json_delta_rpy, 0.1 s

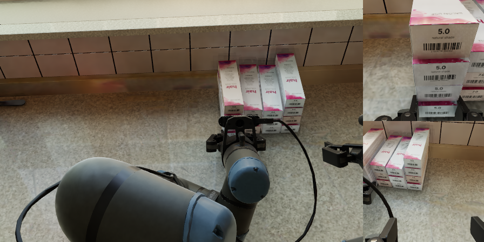R 549 -325 164, 76 12 -64, 15 -99 0, 88. L 693 -110 24, 83 -1 -56, -2 -100 0, 45. Camera 5 -3 897, 65 2 -76, -2 -100 -4

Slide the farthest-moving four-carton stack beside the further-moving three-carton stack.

{"left": {"position": {"x": -2.6, "y": 0.1, "z": 0.0}, "grip": 0.63}}
